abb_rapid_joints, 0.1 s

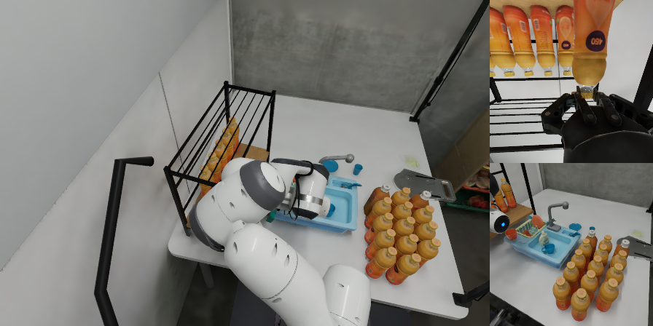R joints 72 51 -62 -144 132 58 -146, 449 298 322, 15 99 0, -99 15 2, 32. Camera -149 173 1152, 65 9 -76, 13 -99 0
MoveAbsJ [71.6,50.9,-62.1,-144.1,131.9,58.3,-146.0], vmax, fine, tool0;
g_MoveTo 31.9;

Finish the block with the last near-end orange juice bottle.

MoveAbsJ [68.8,53.1,-64.5,-146.9,130.6,52.5,-148.6], vmax, fine, tool0;
g_MoveTo 0.2;
